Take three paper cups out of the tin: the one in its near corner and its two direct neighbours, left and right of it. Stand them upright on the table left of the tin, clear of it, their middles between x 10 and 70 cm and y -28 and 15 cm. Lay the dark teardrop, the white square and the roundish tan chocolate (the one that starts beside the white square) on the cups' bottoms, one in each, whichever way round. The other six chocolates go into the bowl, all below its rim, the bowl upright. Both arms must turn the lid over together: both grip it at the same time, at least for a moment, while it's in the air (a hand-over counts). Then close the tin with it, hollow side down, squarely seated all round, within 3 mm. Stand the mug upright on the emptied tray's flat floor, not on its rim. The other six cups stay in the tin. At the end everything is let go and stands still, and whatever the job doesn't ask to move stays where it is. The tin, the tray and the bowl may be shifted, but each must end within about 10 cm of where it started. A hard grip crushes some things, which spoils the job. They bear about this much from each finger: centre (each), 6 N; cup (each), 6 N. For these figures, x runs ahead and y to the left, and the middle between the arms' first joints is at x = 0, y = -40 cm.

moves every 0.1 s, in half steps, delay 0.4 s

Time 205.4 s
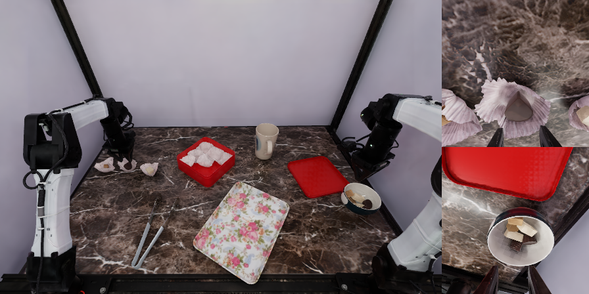C541 R609628371500600499591500541031 L403648412500600501600500492036

R378450674549514525500 L499494489
R375458677549514523500 L500492492
R374462675549512523500 L500492494
R380470666546510522500 L500492494
R387472660544510520500 L501492498
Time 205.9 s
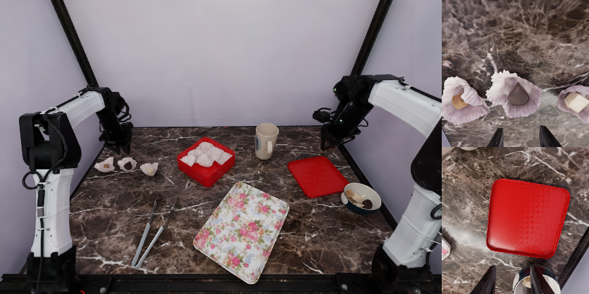C541 R590620395491597523593500536035 L403643412500600502600500492036

R410478631537508515500 L500494500
R429482602530506511500 L499494502
R461480567522506509500 L499496502
R482474547519506506500
R494472534517504505500
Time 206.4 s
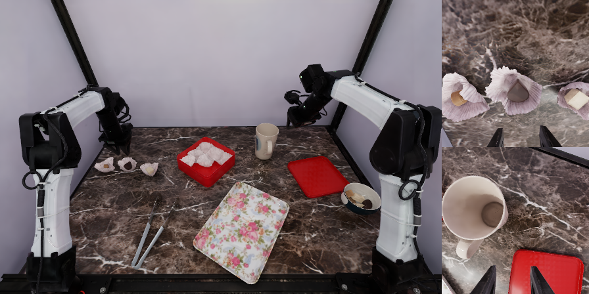C541 R565618424481587545594503534035 L403642411500600501600500492036

R495474530516504503500
R495474530516504503500
R495474530516504503500
R494476525513502504500
R496484520510502503500
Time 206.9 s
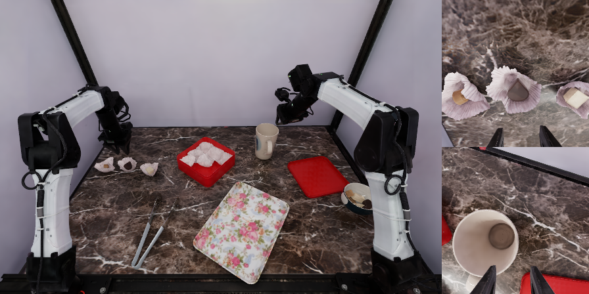C541 R560619429479586547594504534035 L403642411500600501600500492036

R497494511
R499502504
R500506500
R499508498
R499506498
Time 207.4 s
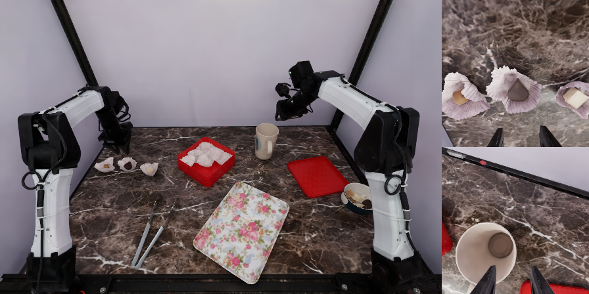C541 R560616433479582554595503532035 L403642411500600501600500492036

R499502496
hold
hold
hold
hold
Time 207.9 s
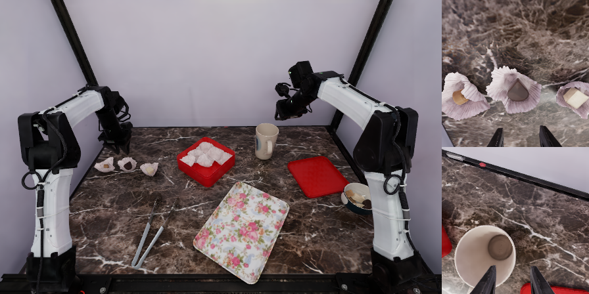C541 R560616433479582554595503532035 L403642411500600501600500492036

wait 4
R504522493492498498500
R506544487485498495500
R505562491483498493500
R502576499483498493500
R497576510489498497500
R494570519492498498500
R494564521
R491562522496498499500
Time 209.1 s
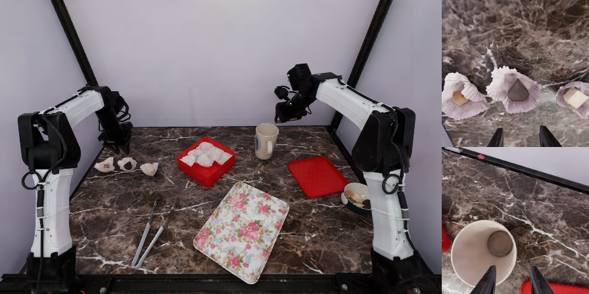C541 R560620432480584550595504532035 L403642411500600501600500492036

R492542519
R496524513
R497506511
R497502510
R498502508
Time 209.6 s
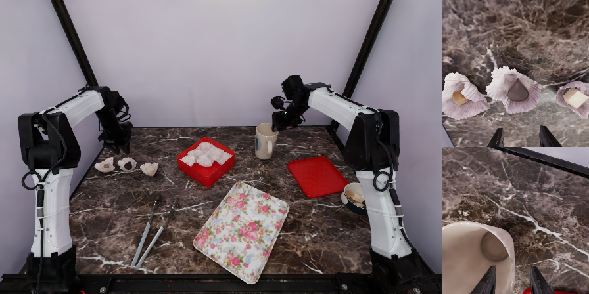C541 R559633434482588544595504532035 L403642411500600501600500492036

R498502508
R498502508
R498502506
R499500504
hold
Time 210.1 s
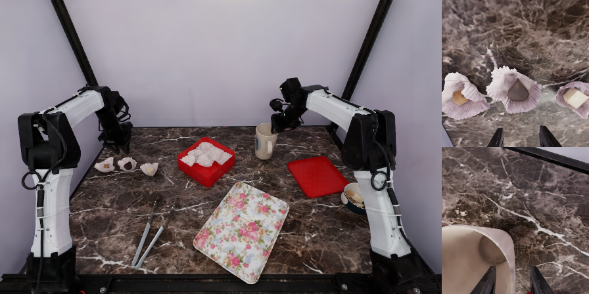C541 R559634435482588544595504532035 L403642411500600501600500492036

hold
hold
hold
hold
R502500499500502500465
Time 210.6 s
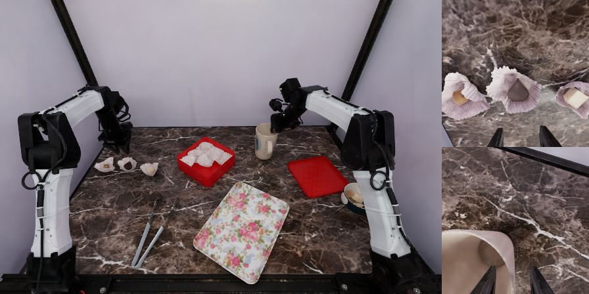C541 R558634436481587545595504532035 L403642411500600501600500492036

R502500499500502500465
R502502499500502500481
R503504497498502499494
R503504497498502499494
R503504497498502499494
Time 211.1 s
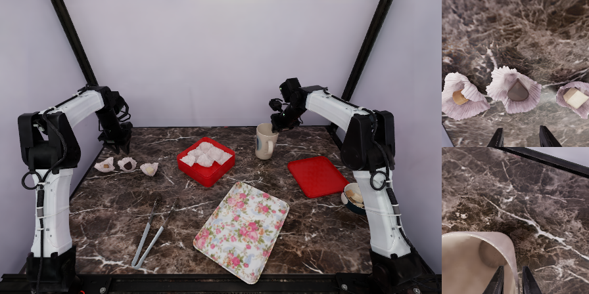C541 R558634436480587546594504533007 L403642411500600501600500492036

R504478495504502501493
R504452493510502503493
R505422491516502503493
R507390490522502504493
R503362482527500506493
R496336478533498510493
R476342442526488510493
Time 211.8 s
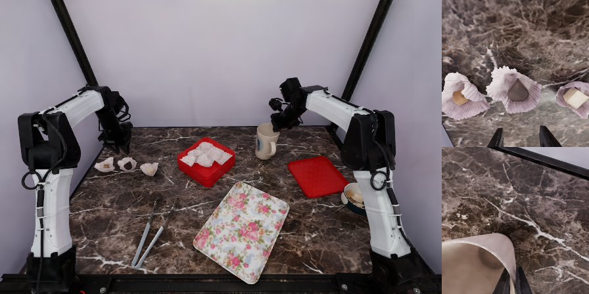C541 R558634436481587546594504533007 L403642411500600501600500492036

R454360411519478508493
R434392380509470505493
R422418363503466503493
R423436362501468504493
R429444363498470506493
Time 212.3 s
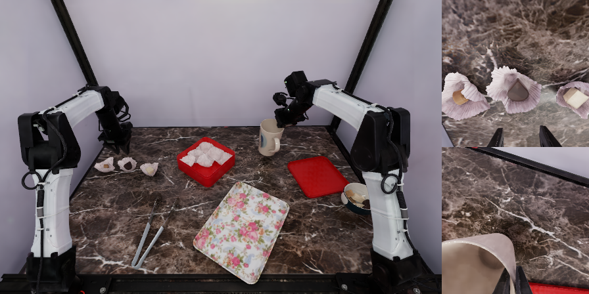C541 R559622429481585550594501534007 L403642411500600501600500492036

R433446369502470507493
R432448373503472509493
R429456368505464510494
R426462367507460512494
R426472365509454513494
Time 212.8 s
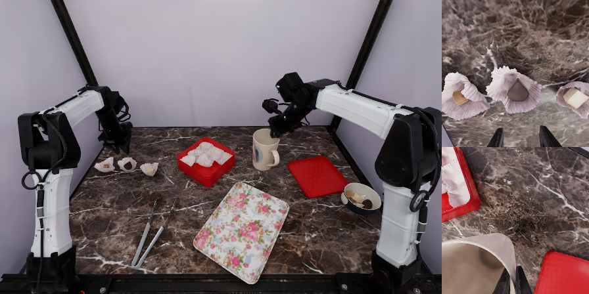C541 R547619405477589540587500549007 L403642411500600501600500492036

R424476366511450518494
R423480370511452520494
R421482374510454522494
R433480396509462519494
R444480416507468519494
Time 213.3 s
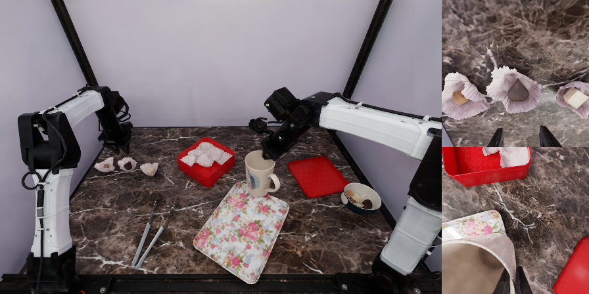C541 R536621378472591530573500568007 L403642411500600501600500492036

R461470455505480518494
R472464481507488519494
R478458496507494519494
R480458498507496519494
R482460497505496518494
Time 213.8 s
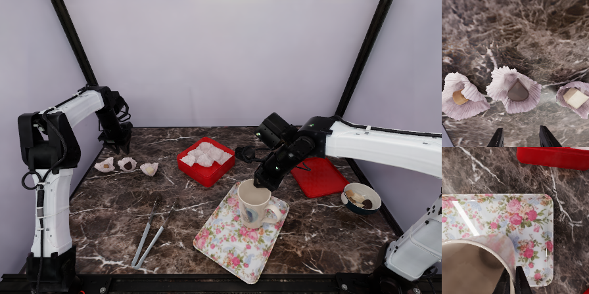C541 R527626355465591521553501585007 L403642411500600501600500492036

R483460495505496518494
R485464495504496516494
R487474496502496513494
R490490497500496506494
R494500498
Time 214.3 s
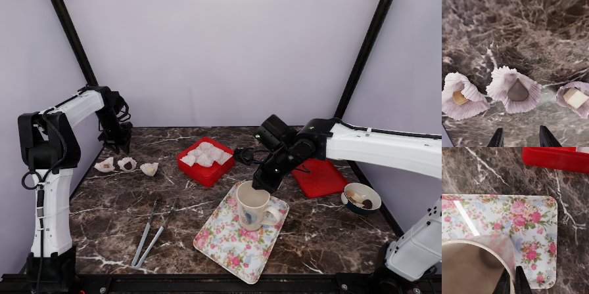C541 R526624355462590523553501585007 L403642411500600501600500492036

R496504499
R498504501
R499504502
R499504502
R494518506501500502494
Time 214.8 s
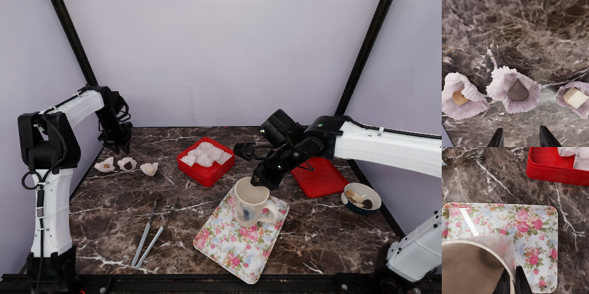C541 R524621355456587523551503586007 L403642411500600501600500492036

R489532509503500505494
R491550508
R496560507500502500494
R498552506
R496540507
R498538506500502500494
R501538504499502498494
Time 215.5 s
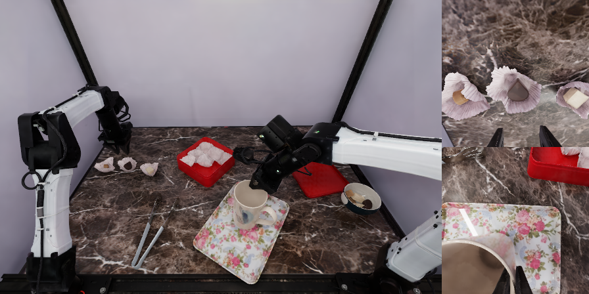C541 R524627354456587523551503586007 L403642411500600501600500492036

R501530502
R501524502
R501518504
R501516504
R503518503
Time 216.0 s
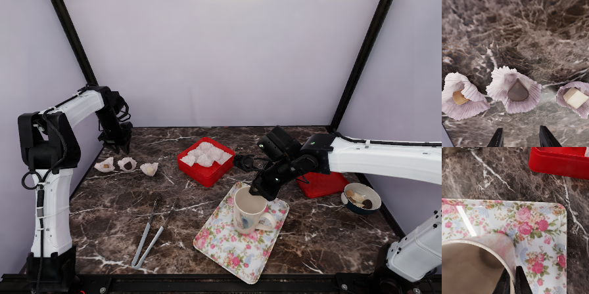C541 R524632354455586523551503586007 L403642411500600501600500492036

R503518503
R504516501
R504516501
R506516502
R506516500
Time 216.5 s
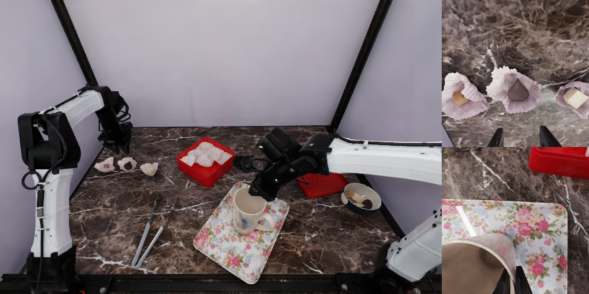C541 R524632355455586524551503586007 L403642411500600501600500492036

R506516500
R504516499497500495522
R506514500497500495522
R507514498497500495519
R513506491497500495500
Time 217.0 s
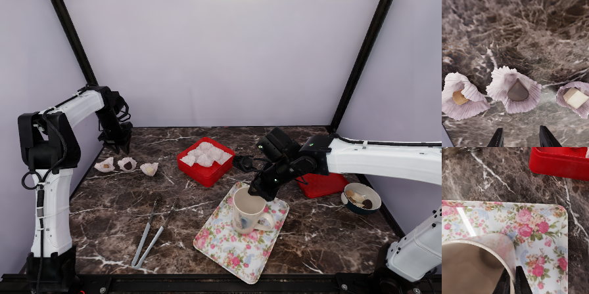C541 R523632355454586524550503586007 L403642411500600501600500492036

R513502491
R513502491
R513500491
R529484480496500493500
R547470470493500489500
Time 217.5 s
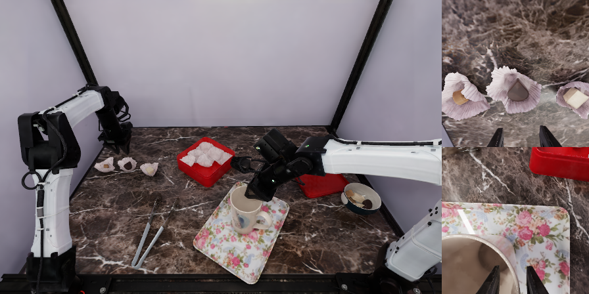C541 R522634355454586523550504586028 L403642411500600501600500492036

R560444468493500489500
R563424473494502492500
R572428518487520488500
R578436559480538483500
R588460602475552478500
R596488619472556475500
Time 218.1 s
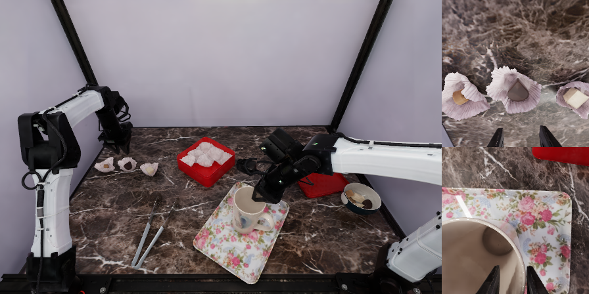C541 R528632351459589520551505586028 L403642411500600501600500492036

R604522613470556474500
R612536607472556475500
R615548598472560475500
R615554596473564473500
R605558588475558473500
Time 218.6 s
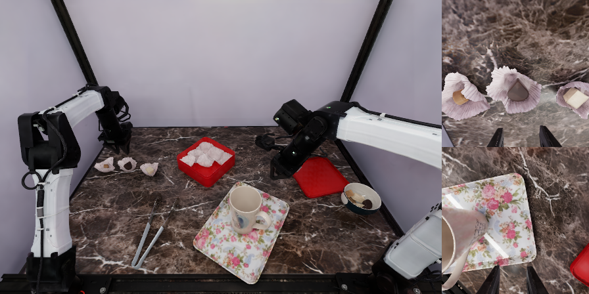C541 R544624366473595517572508569028 L403642411500600501600500492036

R599558580478552477500
R577542563487538481500
R559530553491528487500
R533508535499516491500
R517496526502510494500
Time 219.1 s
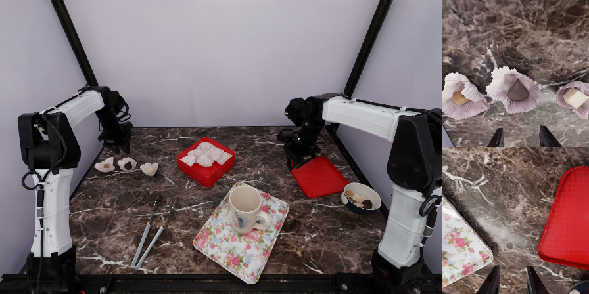C541 R567638385494600501594505533028 L403642411500600501600500492036

R507490517504506495500
R505488516504504495500
R505488516506504495500
R505490516505504497500
R504494514
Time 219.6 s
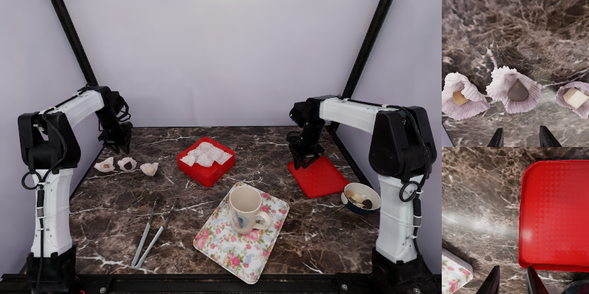C541 R573643390498600496597503523028 L403642411500600501600500492036

R503498509
R505500506
R504502501
hold
hold
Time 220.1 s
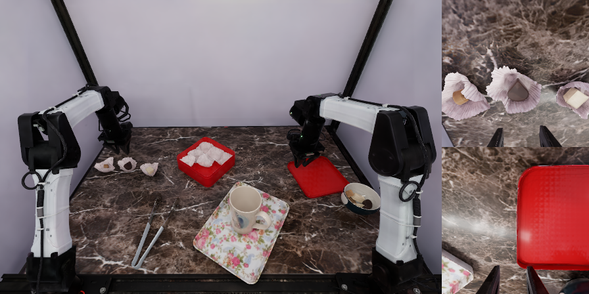C541 R574642392499600498598501522028 L403642411500600501600500492036

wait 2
R498520508502498501500
R497540516506500502500
R498564512
R503582505
R502580499
R502570501500498500500
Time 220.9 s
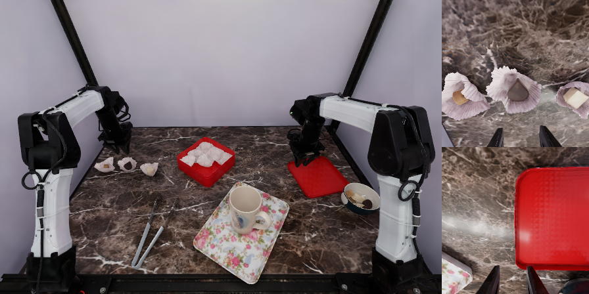C541 R574642392499600499598501521028 L403642411500600501600500492036

R499558504
R499554504
R502556494
R503556489498498499500
R503542489
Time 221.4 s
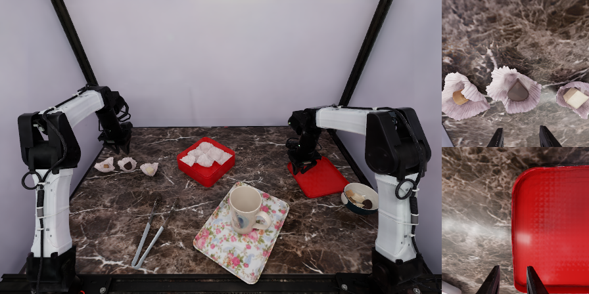C541 R575653393500600498598501521028 L403642411500600501600500492036

R502528494
R502518494
R502514494
R500514492
R501514490
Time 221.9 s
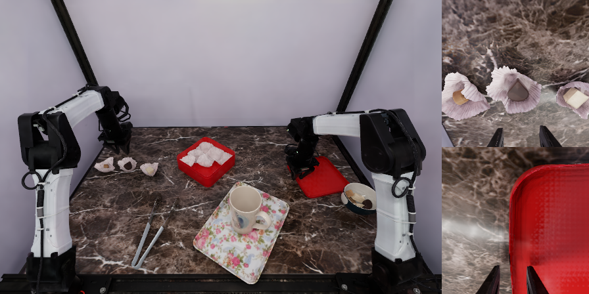C541 R575661392500600498598501520028 L403642411500600501600500492036

R501512490
R500508494
R501504496
R501504496
R501506496500498500472
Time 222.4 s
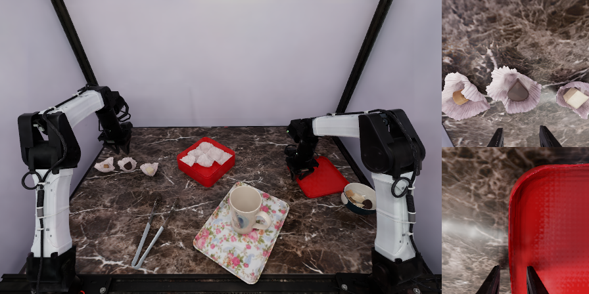C541 R575662392500600498598501520028 L403642411500600501600500492036

R501504496500498500472
R495504496498498501486
R495504494
R495504494
R495504494
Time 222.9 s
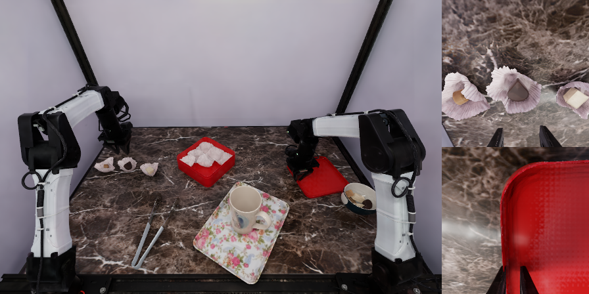C541 R576662392501600499598499520008 L403642411500600501600500492036

R495480488493500502499
R495456484487502500499
R488420492489502503499
R482388505492504506499
R470364522500508515499 L527482514515506492500
R461358524504514520499 L554466529532510485500
R451348516506524535499 L595436533549518475500
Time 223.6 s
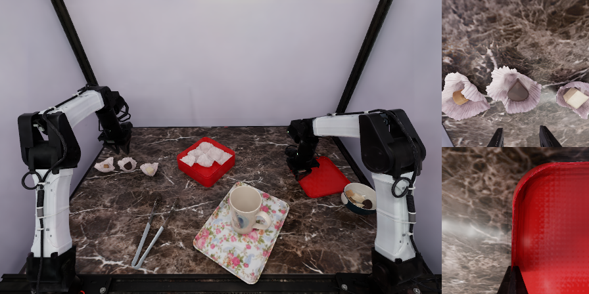C541 R576660391501600495598500521002 L403642411500600501600500492036

R440338511510532549499 L631402531564526469500
R433326513515538559499 L654374530576530463505
R428306522523542563499 L662366531583532460505
R419290538533544571499 L661376522582532458506
R411284552542544575499 L659388519582530458500
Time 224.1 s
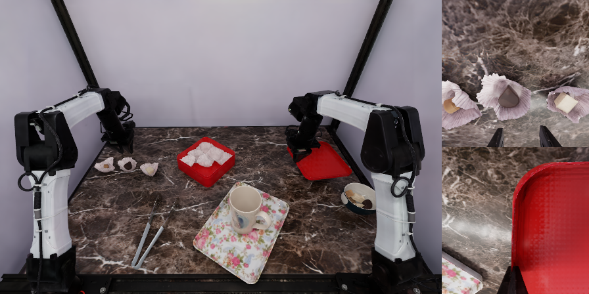C541 R570640397490600500598510516002 L409640413505599510599496489036

R416304550546544583499 L662396512580530457500
R421320553550546589499 L663394506582528456500
R427336547552546591499 L664392498582528456500
R430338546551546593499 L662390491581526454500
R430332550555546594499 L660390482581526454500
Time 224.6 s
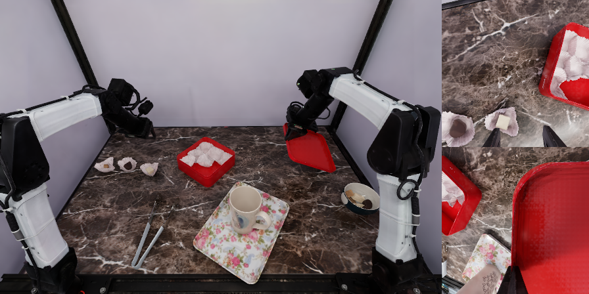C541 R558617403460591515591541496002 L437622412530583547593486465042

R432324552556546597499 L658392475581524454500
R426322544558544597499 L655398466579524455500
R430314539560544598499 L649402457579522453500
R437322535557544593499 L639422455572520455500
R447326530557546588499 L634454451564518461500
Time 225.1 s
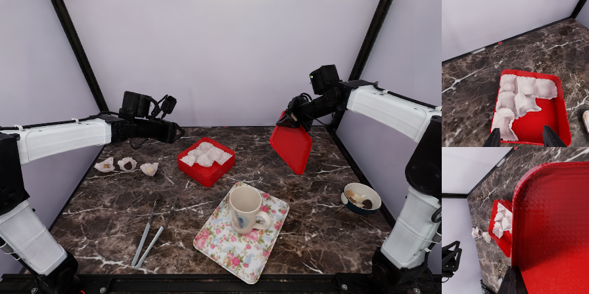C541 R548604409437560549558578479002 L471612406558549565578486439042

R454350520547536571499 L607492457546514474500
R461378511538526555499 L584508463532512483500
R481398509530516538499 L542496479522504488500
R495418511523512528499 L515486492518500489500
R503432509519508518499 L501480496515496492500
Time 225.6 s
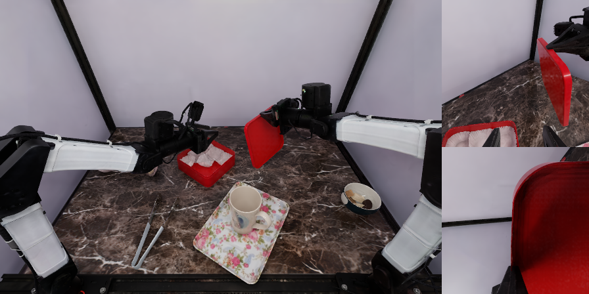C541 R533596413435524572518597484002 L500606396577513563564495423042

R503436505518506516499 L499484498512498493500
R501438502519504514499 L499494498507498496500
R500440500517504513499 L499498496507498496500
R500444500517502512499 L499500496505498497500
R499454498514502508499 L501504496
